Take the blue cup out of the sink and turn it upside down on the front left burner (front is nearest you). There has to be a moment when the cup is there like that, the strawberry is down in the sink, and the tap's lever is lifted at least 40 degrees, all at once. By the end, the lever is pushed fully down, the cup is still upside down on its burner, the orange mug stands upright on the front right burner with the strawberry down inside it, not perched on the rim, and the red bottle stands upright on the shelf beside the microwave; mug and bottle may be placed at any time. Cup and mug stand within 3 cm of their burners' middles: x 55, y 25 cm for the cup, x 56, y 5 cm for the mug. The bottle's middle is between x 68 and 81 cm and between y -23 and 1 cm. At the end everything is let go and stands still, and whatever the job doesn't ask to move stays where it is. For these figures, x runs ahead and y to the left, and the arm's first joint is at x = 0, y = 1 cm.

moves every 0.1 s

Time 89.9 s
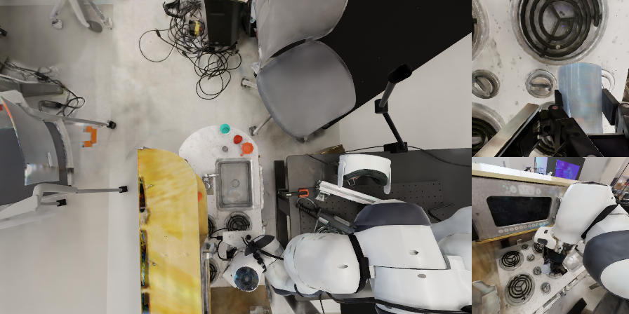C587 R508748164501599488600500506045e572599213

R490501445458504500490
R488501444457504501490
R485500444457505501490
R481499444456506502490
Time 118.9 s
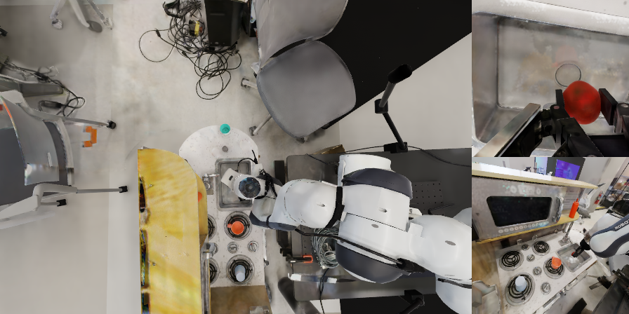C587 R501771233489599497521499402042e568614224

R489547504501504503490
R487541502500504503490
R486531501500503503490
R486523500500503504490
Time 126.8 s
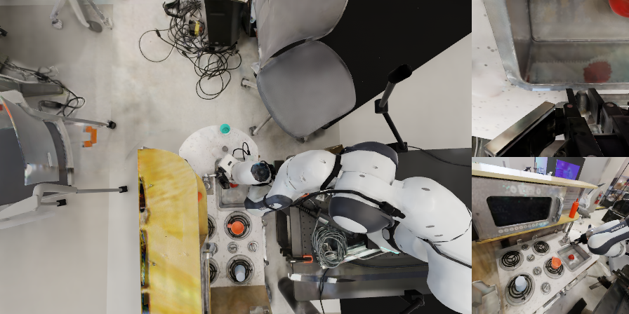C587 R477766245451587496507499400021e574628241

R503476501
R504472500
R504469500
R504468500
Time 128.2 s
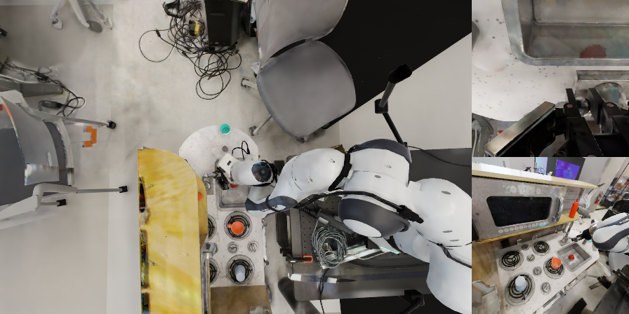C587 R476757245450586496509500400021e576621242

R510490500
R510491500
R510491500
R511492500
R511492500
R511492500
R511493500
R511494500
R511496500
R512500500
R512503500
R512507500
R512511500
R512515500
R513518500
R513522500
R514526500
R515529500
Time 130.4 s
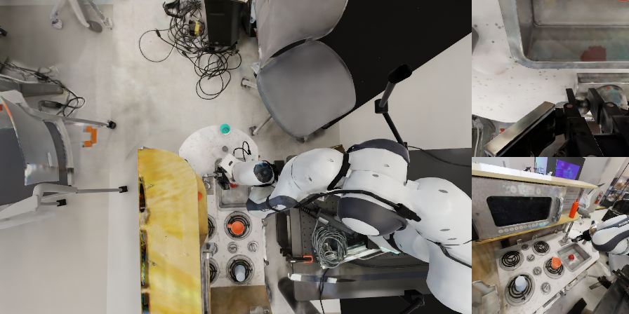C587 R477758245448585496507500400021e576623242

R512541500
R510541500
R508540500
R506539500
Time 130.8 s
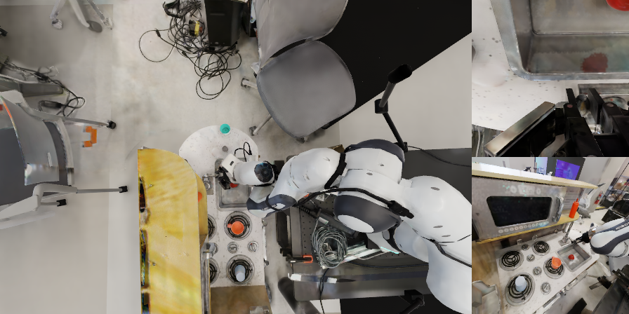C587 R478762245448586496506499400021e575626243

R505538500
R504536500
R504535500
R504534500
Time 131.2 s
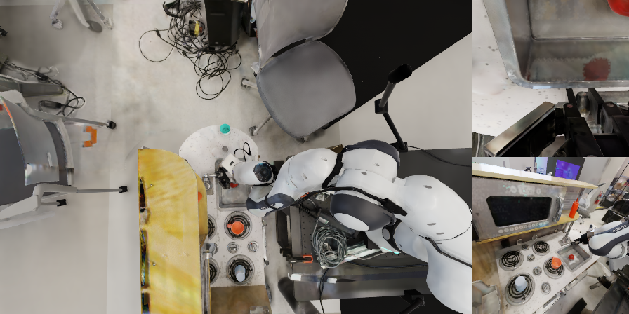C587 R477765245448586496506499400021e575629243

R504534500
R505534500
R505534500
R500500500500500500490
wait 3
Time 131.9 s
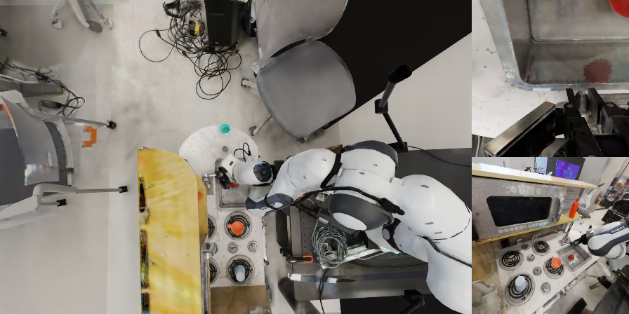C587 R477766245448585496506499400021e575630243

R500500500500500500539
R500500500500500500539
R500500500500500500539
R502503496500500499530
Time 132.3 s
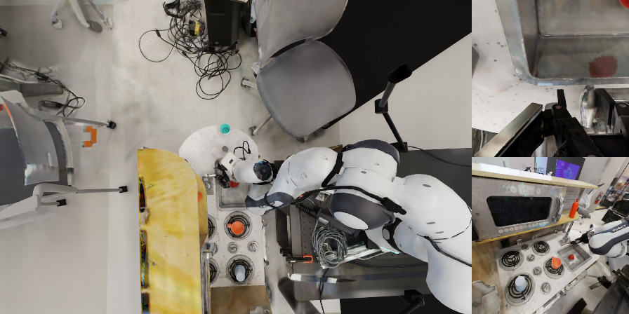C587 R476765248447585497505500400044e575629243

R503506491499499499521
R504508490499499499511
R503507491
R503507494
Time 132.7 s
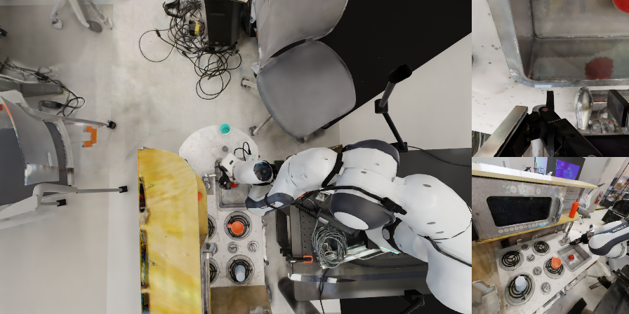C587 R477765246448585496506499400060e575629243

R501505496
R500503499
hold
R499500502
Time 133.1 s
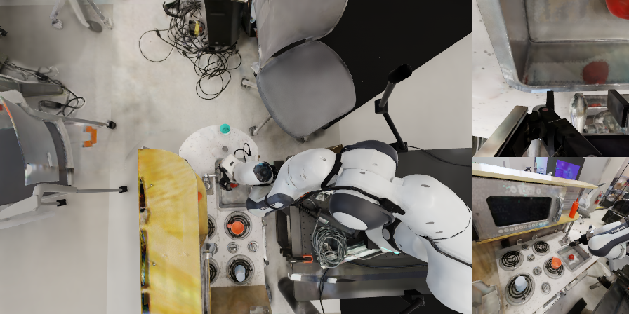C587 R478766245448586496506499400060e575629243

R498500502
R498500502
R507496502
R515493502
R533479499500502497500
R549465496500504494500
R555457486500509485514
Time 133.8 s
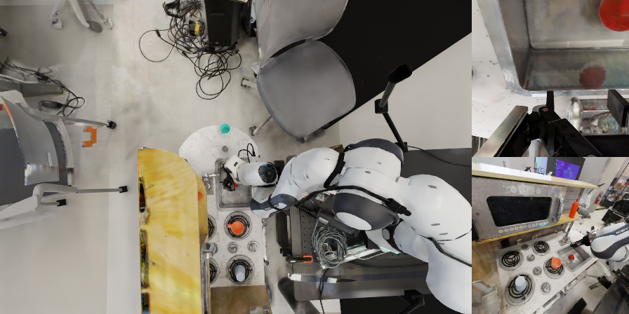C587 R483764244450587497505499400061e575625241

R555453478500514476514
R548482471499517473511
R539510468500517473500
R529534475500515480500
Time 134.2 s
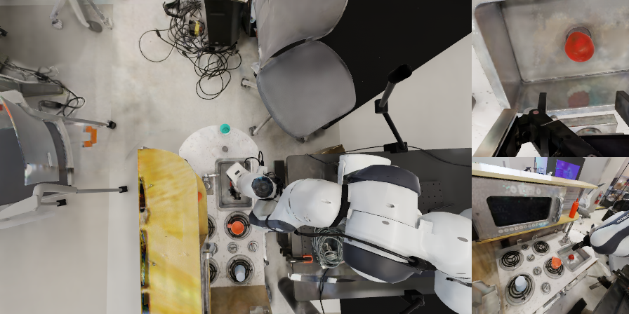C587 R495762236472596501493499400074e570611225

R522553486500512485500
R512555498500509491500
R502554506500507495500
R496545509499506498500
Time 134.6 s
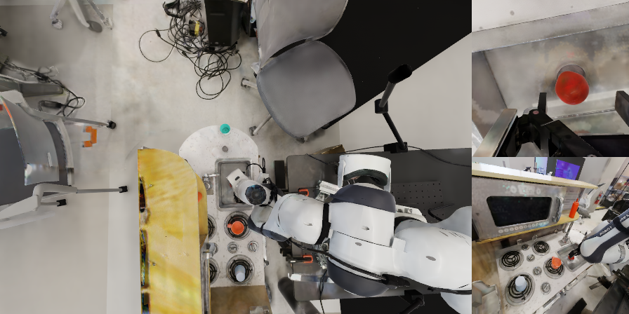C587 R500776233482598503488501401074e565619216

R493537507499505499500
R492526503499505499500
R493518502499505499500
R495510501499504499500
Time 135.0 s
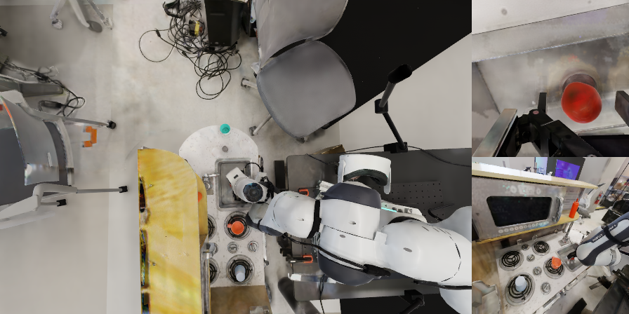C587 R499783234482598503487501401074e563627216

R497505501499504499500
R499503500499504499500
R500502500499504499500
R501502499499504499500
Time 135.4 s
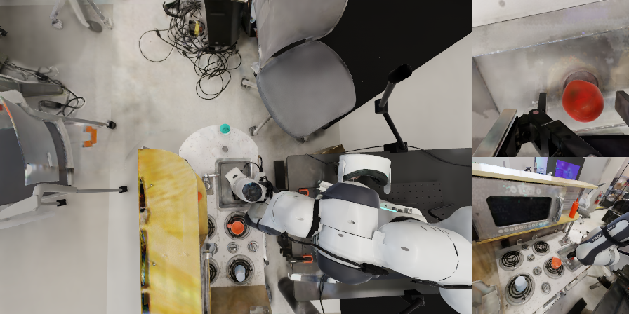C587 R498784234482598503487501401074e563628216

R501502499499504499500
R501502500499503499500
hold
hold
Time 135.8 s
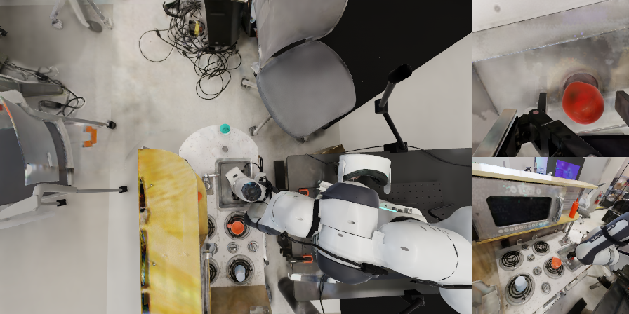C587 R498784234483598503484500401074e563628216

hold
hold
hold
R500500500500500500460
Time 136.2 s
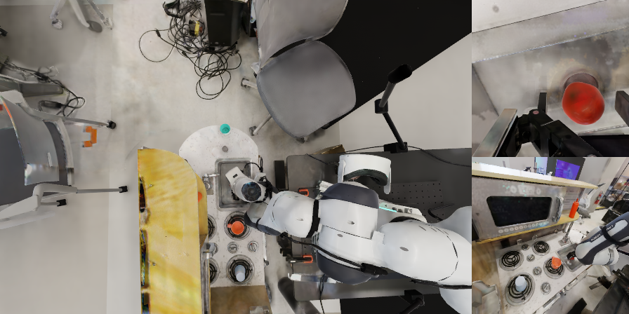C587 R498784234483599503484500401074e563628216

R500500500500500500460
R500500500500500500460
R500500500500500500460
R500500500500500500460
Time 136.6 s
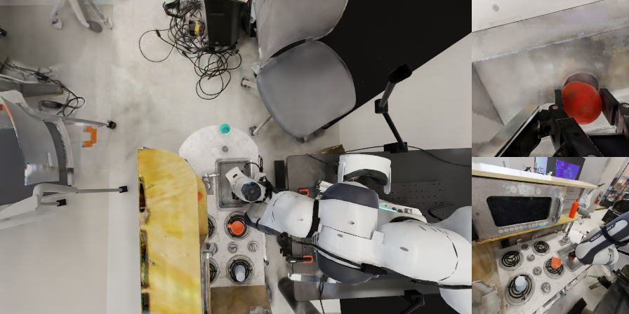C587 R498784234483598503484500401044e563628216

R500500500500500500460
R500500500500500500460
R500500500500500500460
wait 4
R501491500
R501482500
R502459500
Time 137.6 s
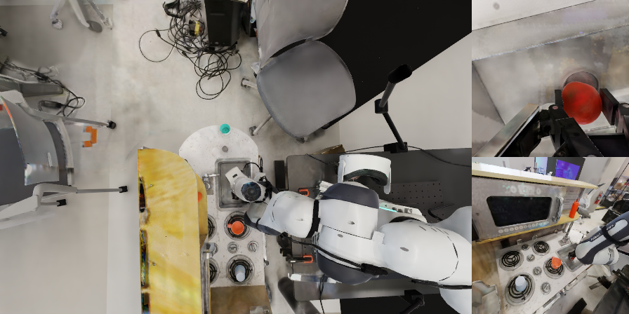C587 R497783235483598503483500401044e563626216

R504437499
R508418496500500498490
R513407492499500497490
R518409475499500496490
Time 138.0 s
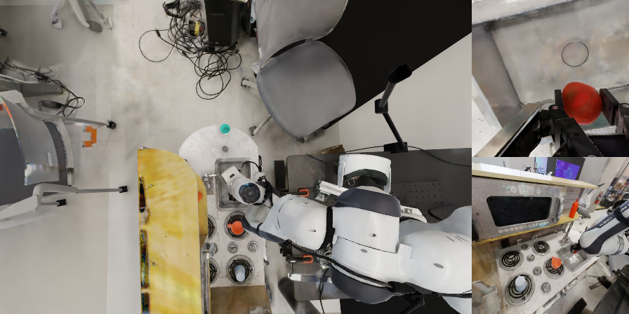C587 R494765235482598504483501401044e566612213

R522416459499500496490
R525438439499500496490
R526458426499500497490
R525476420
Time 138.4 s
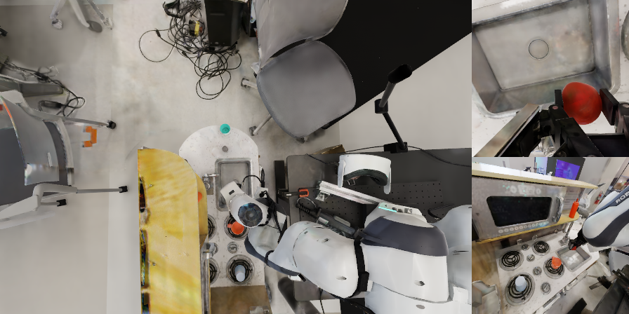C587 R496748217484599502483499401044e571596201

R523486420
R519491425501500498490
R516492428
R512501447
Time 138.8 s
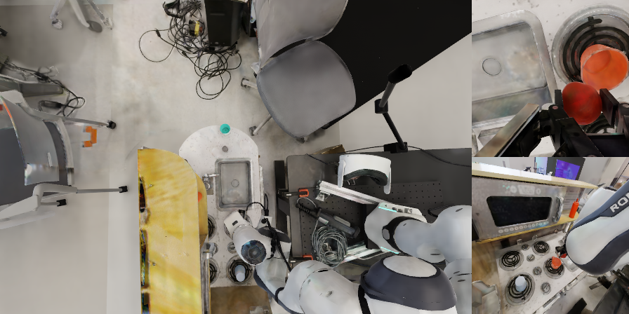C587 R500748192486599502484500401044e573594186

R510510464
R508515487
R505519502
R500517507
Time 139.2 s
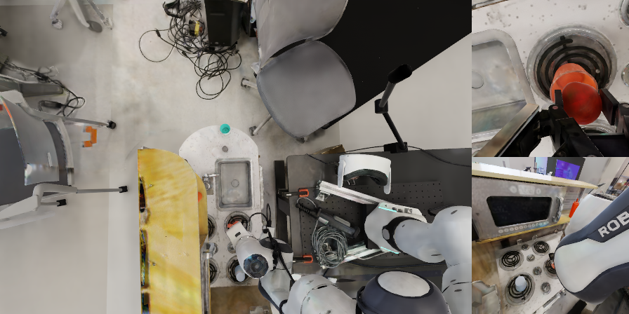C587 R503751185488599503483501401044e573596180

R496514505
R495510503
R495507502
R495504501
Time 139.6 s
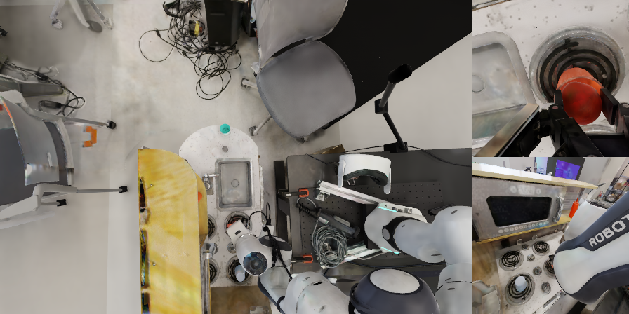C587 R503755185489599504483502401044e572598180

R495502501
R496500501
R496500501
R497500501
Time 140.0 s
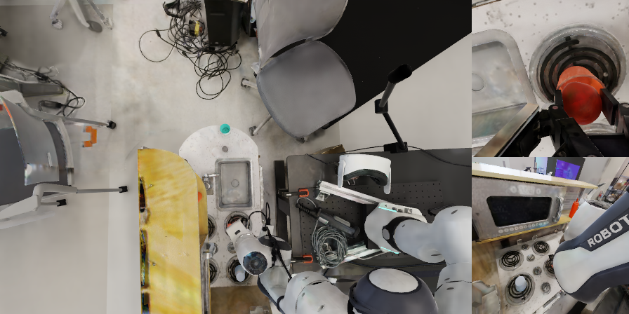C587 R503755186488599504483501401044e571599180

R498501500
hold
hold
hold
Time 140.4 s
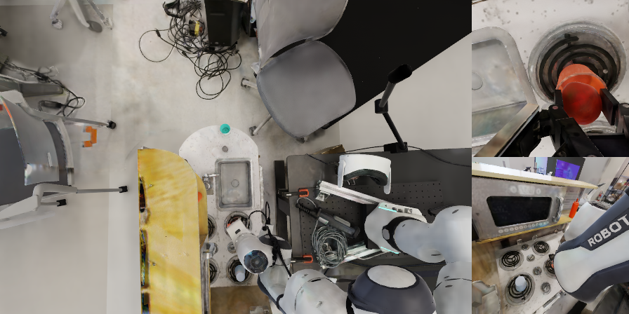C587 R502755186486599503482500402044e571599181

hold
hold
hold
R502500500500499499520
R502500500500499499520
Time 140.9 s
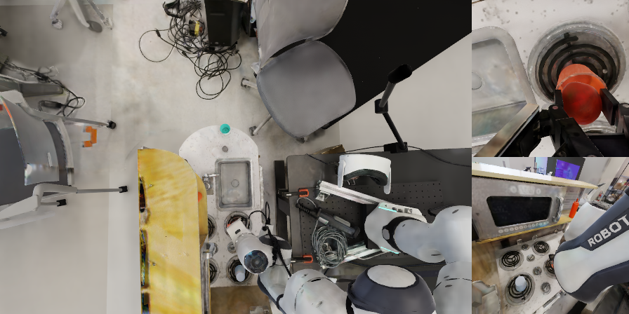C587 R502755186486599503482500402048e571599181

R502500500500499499520
R501500500500499500513
hold
R500498501
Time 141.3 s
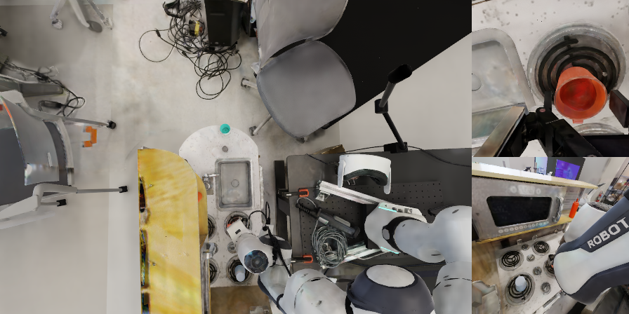C587 R502756185487599503483500401064e571599181

R499498501
R499498501
R500498500
R500498500
R500498499
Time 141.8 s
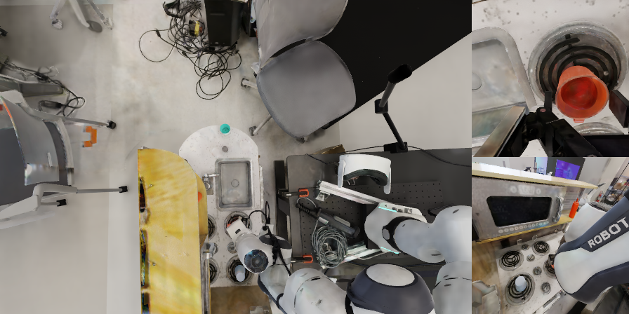C587 R502755186486599503483500401064e571599181

R500498500
R501490500
R501482500
R507464508
R514448517
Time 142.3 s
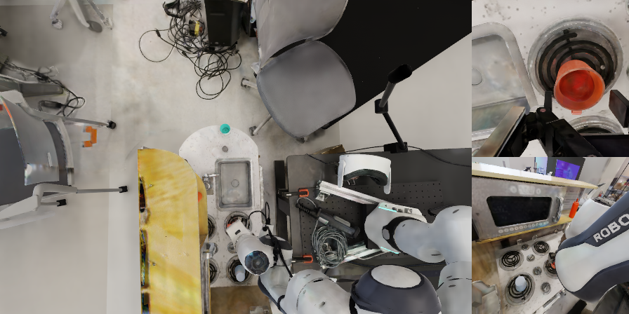C587 R501751186485599502484500401064e573596182

R524442528500500498524
R533441536500501497524
R536450535499501497522
R535458531499500497511
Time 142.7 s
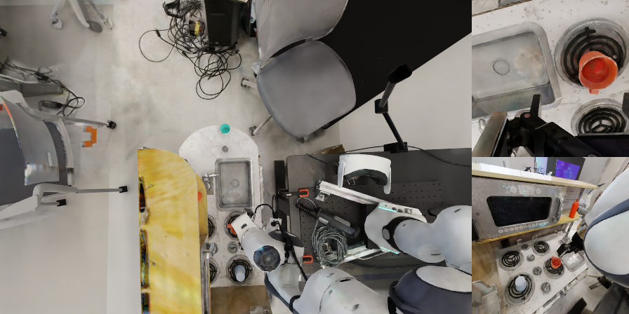C587 R506738195484599503483500401086e580584186

R529470521499500497500
R523479513499500497500
R515487505500500497500
R510493501
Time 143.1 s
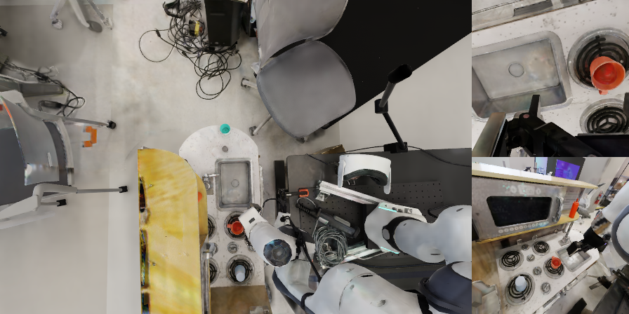C587 R512731201484599503483500401087e586577191

R506496500
R504497500
R503497500
R503497500
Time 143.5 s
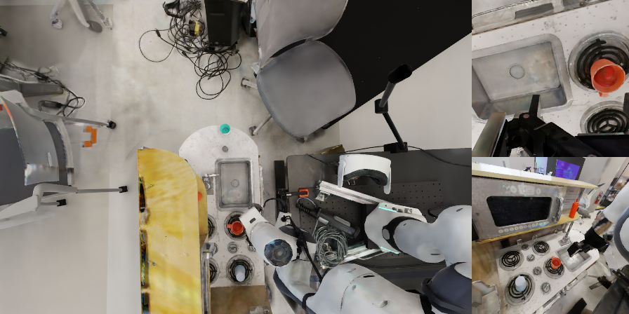C587 R513731201485599503483500401087e586577190

R501497500
R500497499
R499498499
hold
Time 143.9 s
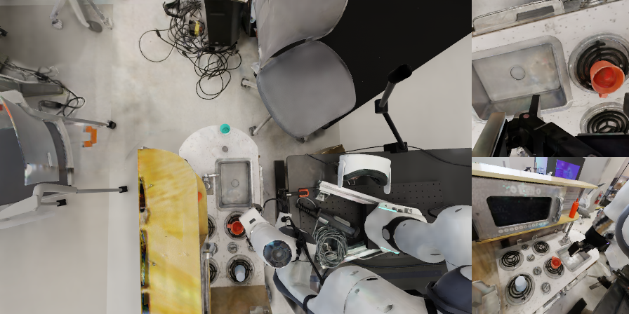C587 R514730201486599503484501401087e587576190

hold
hold
hold
hold
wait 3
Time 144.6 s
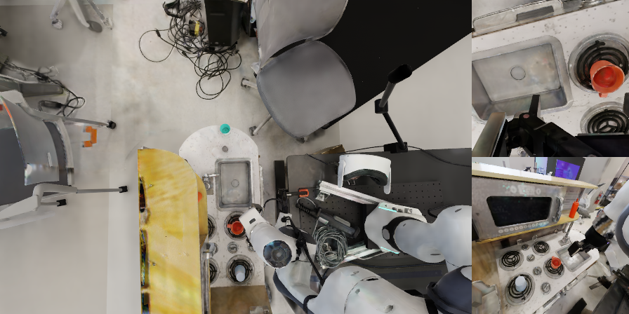C587 R514730201487599503483501401087e587576190

hold
hold
hold
hold
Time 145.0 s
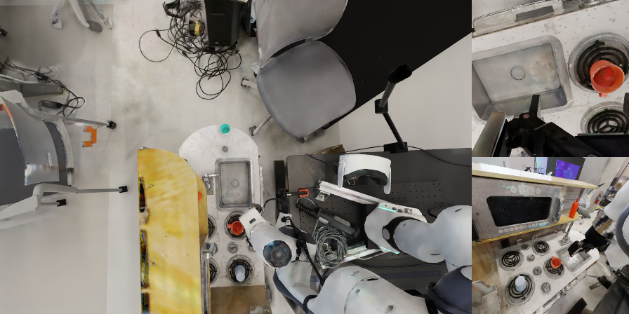C587 R513730201486599503483501401087e587576190

hold
hold
hold
hold
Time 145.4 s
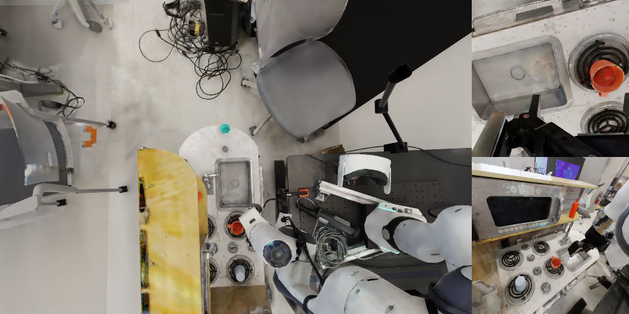C587 R513729201486599503483501401087e587576190

done
